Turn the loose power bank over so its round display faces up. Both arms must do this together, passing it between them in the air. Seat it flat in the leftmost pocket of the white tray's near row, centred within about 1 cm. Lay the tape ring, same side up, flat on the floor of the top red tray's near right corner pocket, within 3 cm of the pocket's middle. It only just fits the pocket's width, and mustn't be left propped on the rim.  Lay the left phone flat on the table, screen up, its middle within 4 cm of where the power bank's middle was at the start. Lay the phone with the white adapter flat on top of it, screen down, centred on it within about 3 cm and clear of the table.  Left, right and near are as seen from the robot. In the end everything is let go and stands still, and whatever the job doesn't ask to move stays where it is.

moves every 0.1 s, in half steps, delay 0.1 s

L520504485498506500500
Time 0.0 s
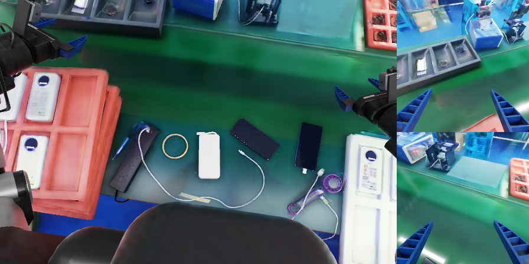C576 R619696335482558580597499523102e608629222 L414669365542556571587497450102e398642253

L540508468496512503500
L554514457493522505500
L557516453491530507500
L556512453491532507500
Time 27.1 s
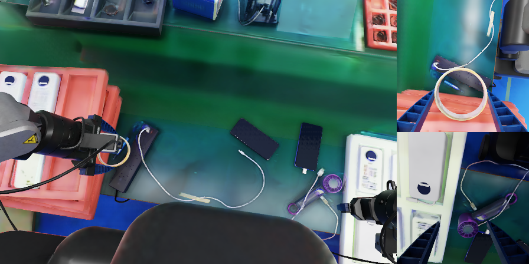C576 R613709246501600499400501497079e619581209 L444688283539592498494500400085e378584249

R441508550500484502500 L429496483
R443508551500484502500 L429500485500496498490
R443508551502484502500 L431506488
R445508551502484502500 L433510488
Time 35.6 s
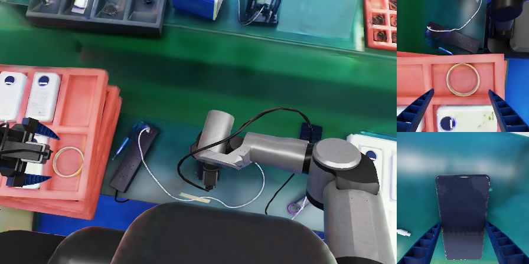C576 R511735288499600499400499507073e565634262 L408679278535594497489501401095e379567232

R500510500
R498506500
R500502502
hold
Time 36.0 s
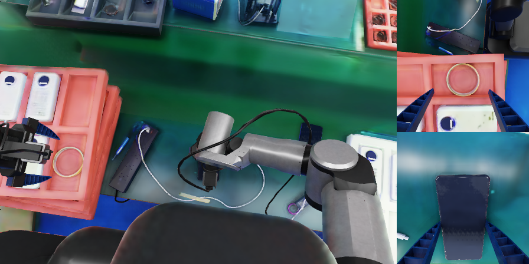C576 R511737287499600499400499507073e565635261 L408679278535594497489501401095e379567232

hold
R498500502502500500516
R498500502502500500516
R500500502500500500514
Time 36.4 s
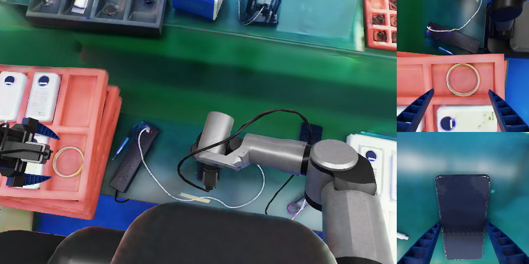C576 R511737288499600500400499507079e564635261 L408679278535594497489501401095e379567232

hold
hold
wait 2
R500472500
R500446500
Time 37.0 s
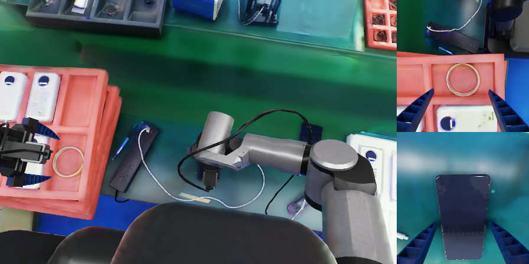C576 R511736287499600499400499507087e565634262 L408679278535594497489501401095e379567232

R519430505
R537428506
R558450507502502498500
R566474506502504500500e555458502
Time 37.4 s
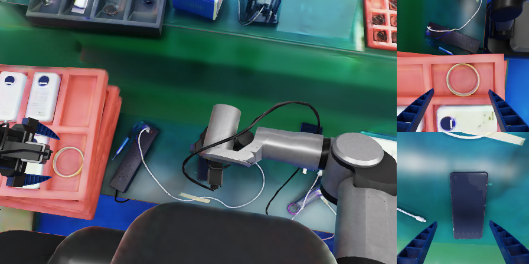C576 R516724288499600500400499507087e572628263 L408679278535594497489501401095e379567232

R573490503e556460495
R578494506500504498500
R575498503
R573500501500504498500
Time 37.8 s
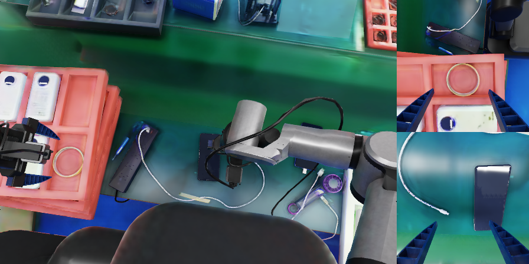C576 R529721289499600500400499509087e583621262 L408679278535594497489501401095e379567232

R573498501
R573498501500504500500
R575498503
R573498501500504500500
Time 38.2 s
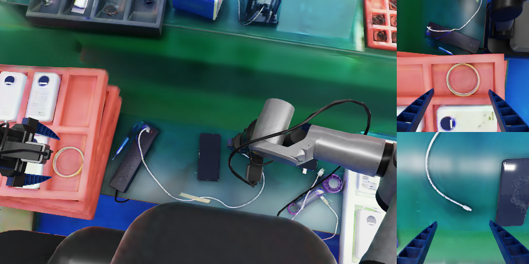C576 R544721290500600500401500511087e592618257 L408679278535594497489501401095e379567232

R573496501500506500500
R573498501
R573498503500504498500
R576498505500506498500
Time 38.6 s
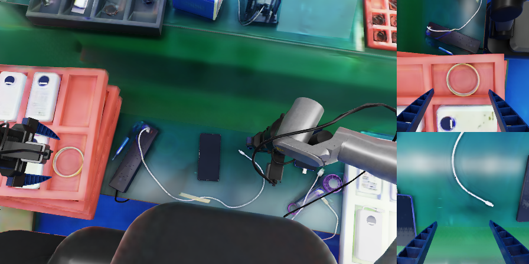C576 R557720291499600500401499513087e600614252 L408679278535594497489501401095e379567232

R578498504500506500500
R578498504500506500500
R577498502500506498500
R576496505
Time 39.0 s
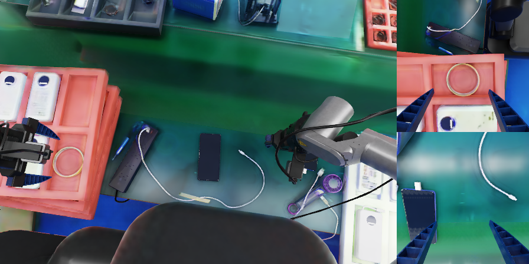C576 R570720291499600500401499516087e604611247 L408679278535594497489501401095e379567232

R571496503500506498500
R569498504500508498500
R557498501
R551498502500504500500
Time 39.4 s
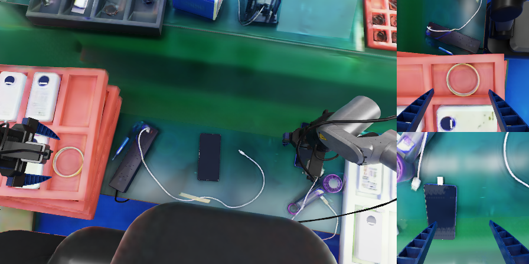C576 R584719292500600500402500519087e608608243 L408679278535594497489501401095e379567232

R539498502500506500500
R536498500500506498500
R526500500500504500500
R524500500
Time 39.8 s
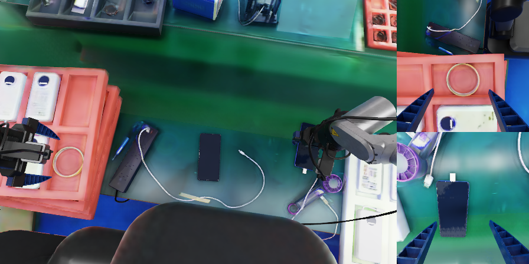C576 R591719293500600500402500521087e609607242 L408679278535594497489501401095e379567232

R516500500
R514498500500504498500
R514498500500506498500
R516498500
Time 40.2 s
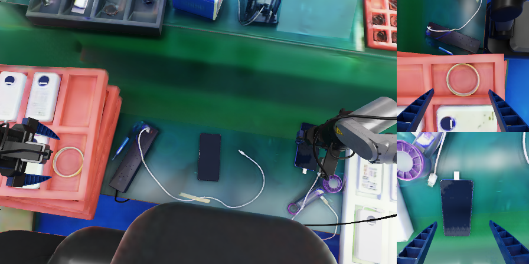C576 R593719293500600500403500523087e609607241 L408679278535594497489501401095e379567232

R518498499500504500500
R518498497
R518498499
R512500498
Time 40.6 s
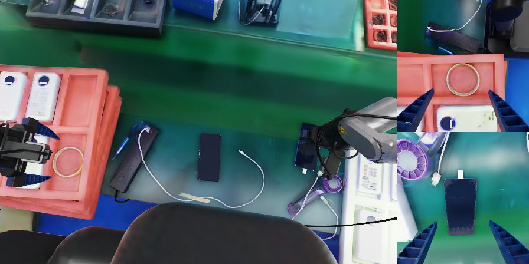C576 R596719293500600500403500525088e610607241 L408679278535594497489501401095e379567232

R508500499
R506500499
R506498499
R504498499
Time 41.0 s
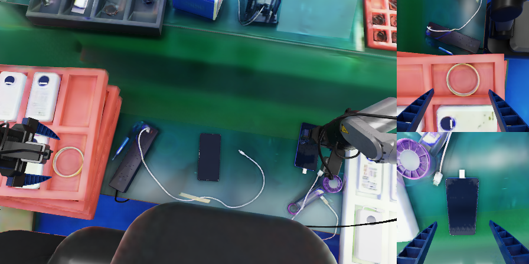C576 R597719293500600500403500525088e610607241 L408679278535594497489501401095e379567232

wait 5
R500522498500502500500
R500542498
R497558494
R499560494500502500500
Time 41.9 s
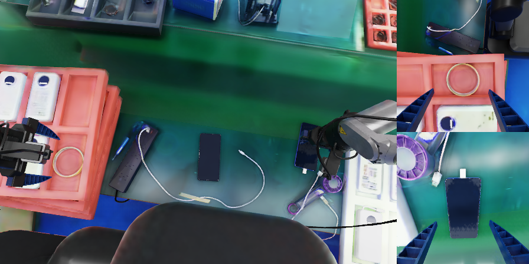C576 R597724293500600501404500526088e609610241 L408679278535594497489501401095e379567232

R499552496
R497542496
R498532498
R498526498
